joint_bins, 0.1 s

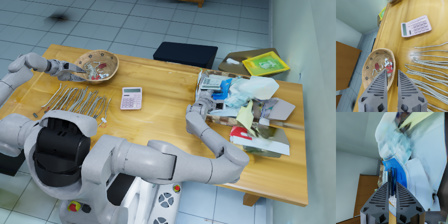R joints -40 -62 -62 -111 148 50 -22, 681 -335 79, 84 -13 -53, -54 -13 -83, 22. L joints 68 67 1 -99 2 10 -56, 597 386 129, 58 -28 -77, -82 -22 -53, 35. Camera -274 -334 1150, 58 15 -80, 25 -97 -1

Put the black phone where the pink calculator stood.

122 131 130 136 130 123 144 46 128 128 128 128 128 128 128 77
